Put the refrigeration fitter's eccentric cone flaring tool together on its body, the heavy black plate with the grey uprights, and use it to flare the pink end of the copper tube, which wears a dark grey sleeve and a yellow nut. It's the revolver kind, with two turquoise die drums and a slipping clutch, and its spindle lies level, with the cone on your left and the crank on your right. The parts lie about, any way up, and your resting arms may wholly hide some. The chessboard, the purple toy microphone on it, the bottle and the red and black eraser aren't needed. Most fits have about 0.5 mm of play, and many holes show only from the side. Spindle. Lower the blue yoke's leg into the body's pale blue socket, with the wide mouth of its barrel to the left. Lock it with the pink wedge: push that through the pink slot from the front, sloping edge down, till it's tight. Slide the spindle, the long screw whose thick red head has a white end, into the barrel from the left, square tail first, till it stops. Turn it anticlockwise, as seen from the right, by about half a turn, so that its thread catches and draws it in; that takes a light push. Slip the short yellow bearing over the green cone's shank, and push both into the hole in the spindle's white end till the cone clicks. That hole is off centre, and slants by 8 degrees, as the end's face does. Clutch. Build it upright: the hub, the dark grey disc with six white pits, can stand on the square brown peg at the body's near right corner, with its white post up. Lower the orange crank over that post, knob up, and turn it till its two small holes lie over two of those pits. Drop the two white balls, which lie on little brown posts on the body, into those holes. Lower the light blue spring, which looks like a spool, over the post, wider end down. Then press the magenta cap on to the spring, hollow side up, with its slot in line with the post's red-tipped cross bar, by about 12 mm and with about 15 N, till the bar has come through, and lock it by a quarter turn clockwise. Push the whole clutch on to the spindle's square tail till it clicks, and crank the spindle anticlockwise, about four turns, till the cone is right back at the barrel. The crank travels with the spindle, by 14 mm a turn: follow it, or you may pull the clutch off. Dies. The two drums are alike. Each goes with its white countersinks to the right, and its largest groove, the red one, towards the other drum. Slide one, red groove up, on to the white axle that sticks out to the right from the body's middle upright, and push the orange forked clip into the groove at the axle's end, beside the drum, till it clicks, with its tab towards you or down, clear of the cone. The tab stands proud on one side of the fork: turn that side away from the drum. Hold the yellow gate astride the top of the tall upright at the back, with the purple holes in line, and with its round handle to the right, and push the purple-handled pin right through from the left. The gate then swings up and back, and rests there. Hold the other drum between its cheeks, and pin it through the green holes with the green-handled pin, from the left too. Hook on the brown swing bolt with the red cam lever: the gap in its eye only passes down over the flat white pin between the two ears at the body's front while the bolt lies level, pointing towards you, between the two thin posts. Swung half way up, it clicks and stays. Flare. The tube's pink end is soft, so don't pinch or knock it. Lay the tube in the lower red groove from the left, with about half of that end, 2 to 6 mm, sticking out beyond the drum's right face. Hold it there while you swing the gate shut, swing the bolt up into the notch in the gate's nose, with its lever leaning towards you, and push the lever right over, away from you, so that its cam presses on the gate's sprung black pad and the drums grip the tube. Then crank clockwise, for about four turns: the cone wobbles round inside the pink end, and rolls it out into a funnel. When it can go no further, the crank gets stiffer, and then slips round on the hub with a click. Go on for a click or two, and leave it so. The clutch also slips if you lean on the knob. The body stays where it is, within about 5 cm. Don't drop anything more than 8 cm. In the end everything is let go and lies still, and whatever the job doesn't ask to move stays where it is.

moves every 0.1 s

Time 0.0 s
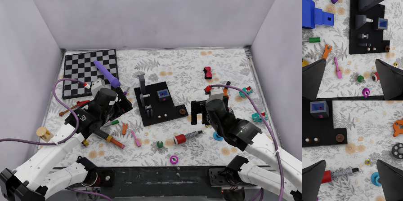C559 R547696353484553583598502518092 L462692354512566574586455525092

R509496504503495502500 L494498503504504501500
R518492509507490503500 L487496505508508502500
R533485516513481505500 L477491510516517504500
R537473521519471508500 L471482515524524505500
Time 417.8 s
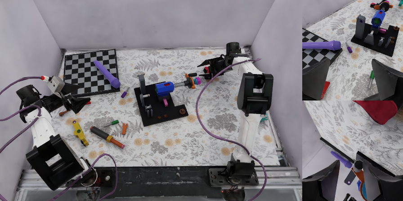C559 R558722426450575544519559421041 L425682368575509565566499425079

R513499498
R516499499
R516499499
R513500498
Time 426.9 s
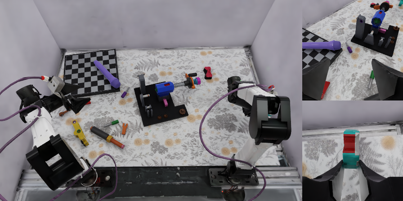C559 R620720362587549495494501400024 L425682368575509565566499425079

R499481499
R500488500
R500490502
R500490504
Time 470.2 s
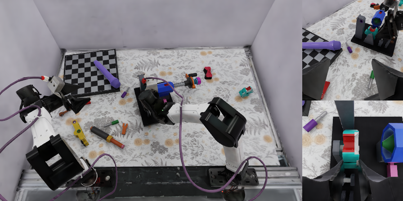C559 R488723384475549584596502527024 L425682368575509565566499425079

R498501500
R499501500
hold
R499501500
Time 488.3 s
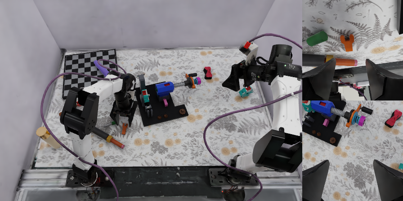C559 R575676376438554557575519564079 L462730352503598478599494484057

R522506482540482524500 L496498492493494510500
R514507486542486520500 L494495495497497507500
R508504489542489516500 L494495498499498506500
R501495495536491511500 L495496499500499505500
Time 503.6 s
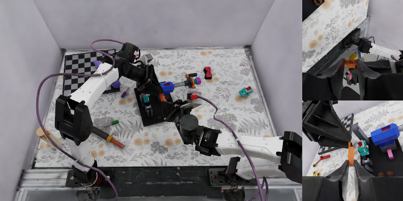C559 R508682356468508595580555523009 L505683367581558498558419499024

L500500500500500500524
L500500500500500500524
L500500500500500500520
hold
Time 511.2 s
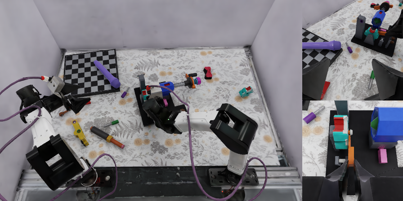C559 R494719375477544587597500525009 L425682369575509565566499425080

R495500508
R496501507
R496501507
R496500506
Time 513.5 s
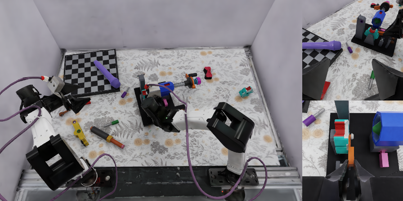C559 R493719377478544587597499525009 L425682369575509565566499425080

R498500506
R497501507
R497501509
R497501509
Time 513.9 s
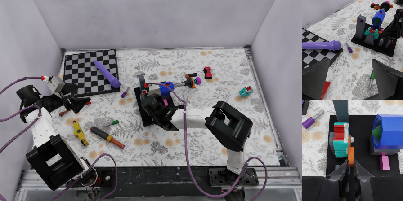C559 R492720380478544587597499525009 L425682369575509565566499425080

R497500507
R499498508500501500492
R500496509501502501492
R501496506
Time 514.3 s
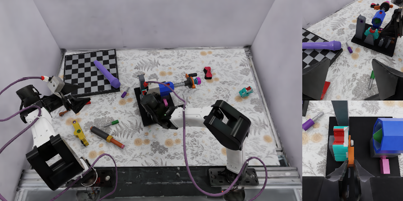C559 R492720381479545587597498525009 L425682369575509565566499425080

R501496505
R501496505
R501496505
R501496505
R500496505
R500496505
R500496505
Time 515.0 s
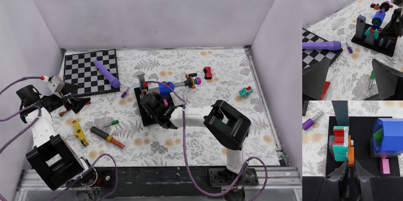C559 R492720381479545587597498525009 L425682369575509565566499425080

R500497505
R500497504
R500497505
R500497505
R500497504
R500497505
R499498501501500501492
R498499498500500500492
R498499498
R498499498
R498499498
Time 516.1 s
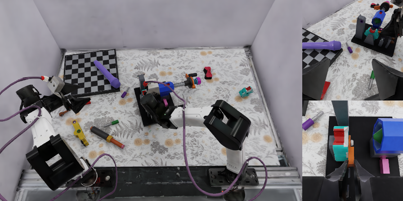C559 R492720381479545587597498525009 L425682369575509565566499425080

R498499498
R498499498500500500518
R499499499500500500518
R500500500500500500516
R504504497
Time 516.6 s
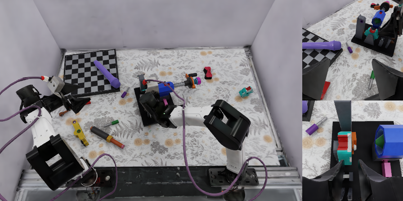C559 R490718382478543588597500525025 L425682369575509565566499425080

R506508496498500497500
R506509495498500497500
R507509496498501497500
R509505488498500497500
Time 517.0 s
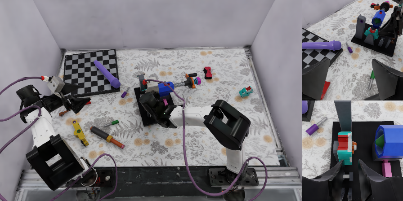C559 R490718382478543587597500525025 L425682369575509565566499425080

R511501482498500497500
R511498479
R507488479
R505480483
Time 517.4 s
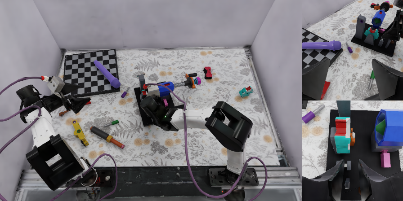C559 R492720377478547586596498527025 L425682369575509565566499425080

R506481486502502502500
R508486488502503501500
R509489489501503500500
R509490489501503499500
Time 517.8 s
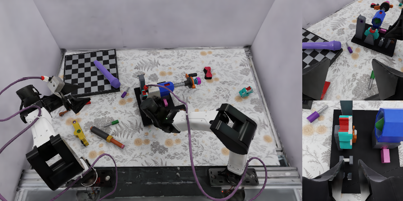C559 R492718374477546586596499527025 L425682369575509565566499425080

R509488489502503499500
R509488491502503500500
R508489493502502500500
R508491496
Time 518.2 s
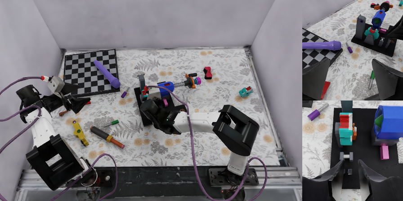C559 R493717372477546586596499526025 L425682369575509565566499425080

R507492497
R507492497502502500500
R506491497502502500500
R505492498
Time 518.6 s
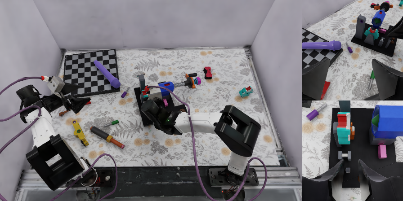C559 R494716372478546586597498526025 L425682369575509565566499425080

R503494499
R502499499
R501502500
R500502499
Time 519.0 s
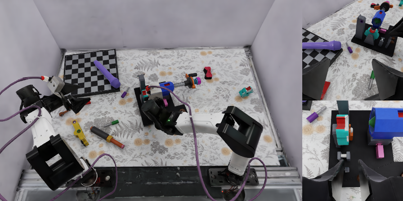C559 R495715372479545587597498524025 L425682369575509565566499425080

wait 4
R497498491500495501500
R495496482501489501500
R485493468502478503510
R473487459503469506510
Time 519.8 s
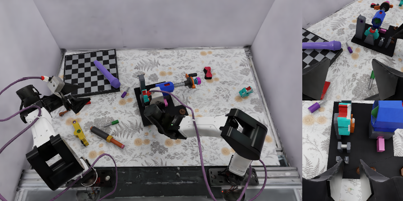C559 R495716365472546584595497533031 L425682369575509565566499425080

R457483456505462508513
R446483455506458509507
R437486456506456509512
R432489457506455509508
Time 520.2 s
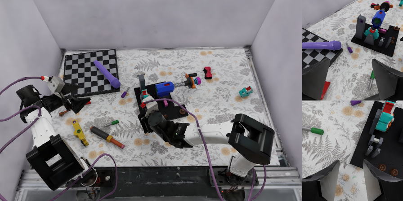C559 R483713352442541570578502563045 L425682369575509565566499425080

R426492460506455509511
R421499462507455507507
R416499466507457507507
R411491468507458510500
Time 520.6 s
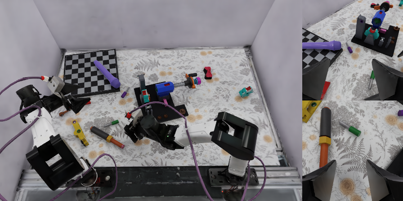C559 R464718343420540545550503586054 L425682369575509565566499425080

R411487472507459512500
R413490474507461512500
R418495476507463511500
R422499477507465509500
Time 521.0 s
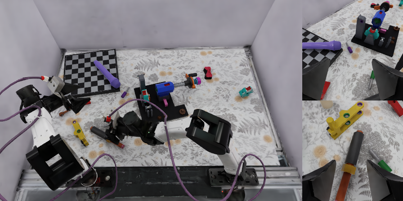C559 R440719339407532519522504598055 L425682369575509565566499425080

R436499480506470508500
R448499483505474506500
R470500486504481504500
R483501488503486502500
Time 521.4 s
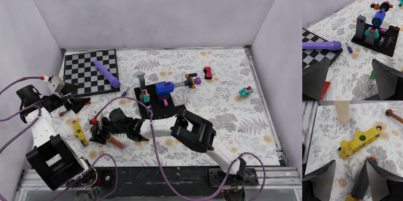C559 R425718336404527503503502600055 L425682369575509565566499425080

R493502490502490501500
R494501493502492502500
R494500495502493502500
R493499496502494502500
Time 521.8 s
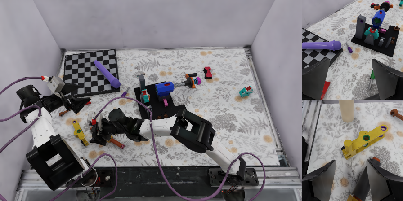C559 R425719334404527499499502600055 L425682369575509565566499425080

R494499497502495502500
R496499498502497502500
hold
hold
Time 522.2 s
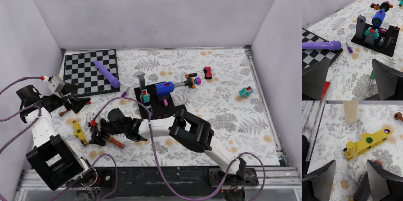C559 R424719333404526496496500600055 L425682369575509565566499425080

R499498501
R499498502
R500498502
hold
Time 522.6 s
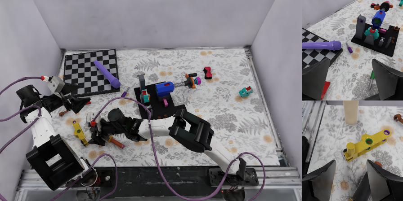C559 R424719333403525495495500600055 L425682369575509565566499425080

hold
hold
R501502501
R501502501
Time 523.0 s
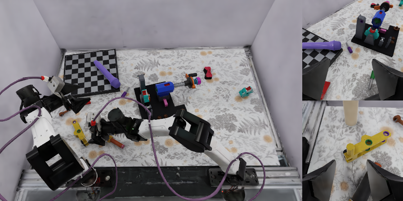C559 R424718334403525495495499600055 L425682369575509565566499425080

R492507500499501499487 L501499501
R483513500499501499487 L503499502
R475517499499501499490 L504498504
R472519496 L505497507
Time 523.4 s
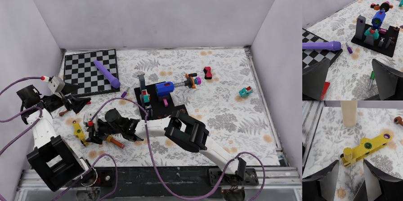C559 R419722334403524495495499600043 L426682369575508565566499425080

R476517494498501498500 L507494513
R478514494498502497500 L507492518
R487508497498502497500 L509490523
R494505499497502497500 L508488526
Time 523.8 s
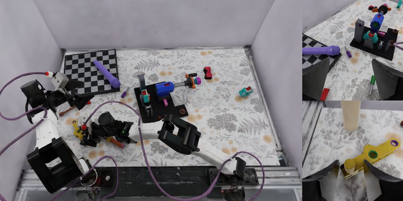C559 R412725333403524495494498600043 L430680373577508563564500423080

R499503499497502497500 L507489526500497501500
R500502499497502498500 L503492523499496500500
R500502499497502498500 L501495522498496500500
R499501499498502498500 L499494521499496500500
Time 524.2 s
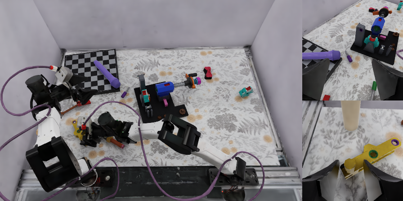C559 R412726333403524495495499600043 L433679377577509563563499423080

R499501499498502498500 L499492520500496500500
L499489519501496501500
L498487519502496502500
R500501498 L499487519502496502500
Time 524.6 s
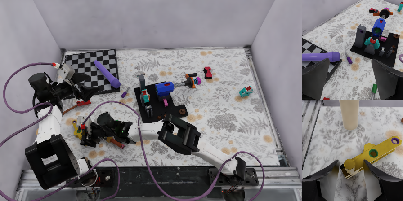C559 R412726333404526496496501600043 L434678379577509563564498423080

L498489518502497501500
L497491516502497501500
L496491513502497501500
L495491512502497501500
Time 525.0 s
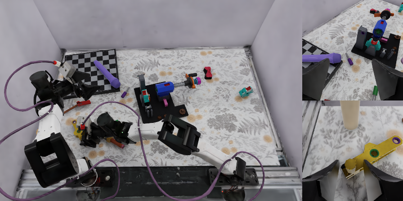C559 R412726333404526496496501600043 L435678381577509563564497423080

L496490511502497502500
L496491511502497502500
L496491511502497502500
L496495508
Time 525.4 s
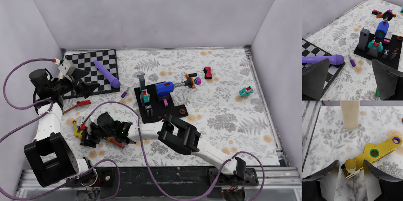C559 R412726333404526496496501600043 L434676383576509565565499424080

L497498505
L499500502
hold
hold
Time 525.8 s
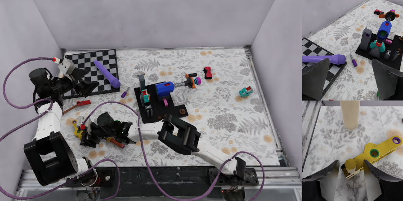C559 R412726333404526496496501600043 L434676384575510566566499425080

hold
hold
R500499501500500500463
R500500501500500500463
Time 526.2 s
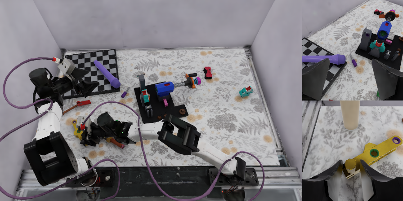C559 R412726333404526496496501600024 L434676384575510566566499425080

R500500501500500500475
R500500501500500500491
R500500501500500500490
R500499501500500500490
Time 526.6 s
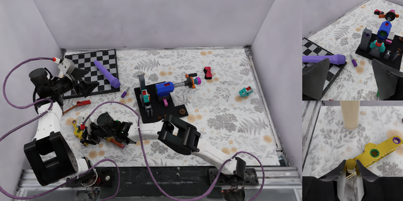C559 R412726333404526496496501600017 L434676384575510566566499425080

R502490502
R503480502
R516466504
R528452504
R535444502
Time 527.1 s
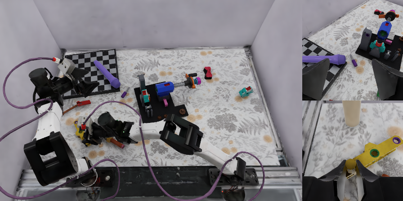C559 R416724332405529496496502600017 L434676384575510566566499425080

R534438504501500503490
R522447506502500505490
R514466504502499504490
R509483501
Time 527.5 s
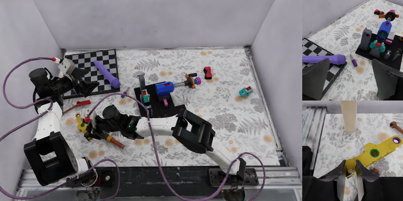C559 R421711333403526498498501600017 L434676384575510566566499425080

R508493499
R508492499
R507490500
R506488500
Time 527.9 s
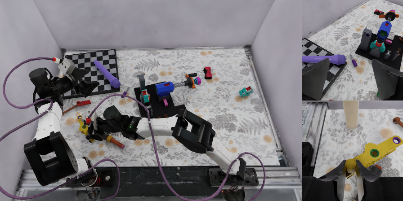C559 R422714333404528496497502600017 L434676384575510566566499425080

R503484502
R501484502501500503490
R500489501
R499498500
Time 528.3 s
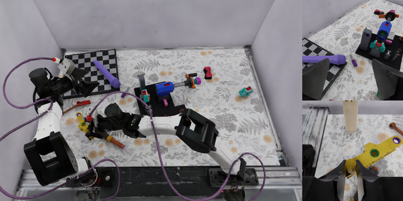C559 R423708333403526496496501600017 L434676384575510566566499425080

R499504499
R499505499
R499505499
R499505500
R499505499
R499505499
R499505500
R499505500
R499504500
R507498504498502500490
R515492509496504501490
R529481520491508502490
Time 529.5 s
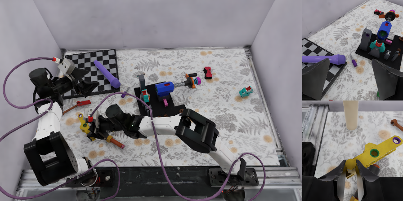C559 R425712333404528496497503600017 L434676384575509566566499425080

R540462531486512505490
R546438542484517509490 L503509502499498500500
R548425545482519512490 L507519504499496501500
R547427542481519513490 L514539508496491502489
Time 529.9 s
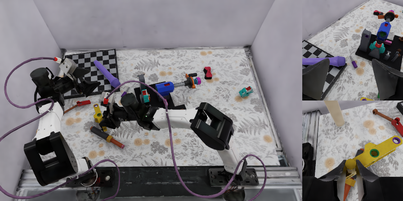C559 R440701345404525508513518597017 L436677384575509565565501424079

R547438539479519511490 L517559511493486503489
R548451538476520509490 L517571514491481504484
R549458539474520508490 L514572518492478505491
R551461541471522507490 L511574522493476506489
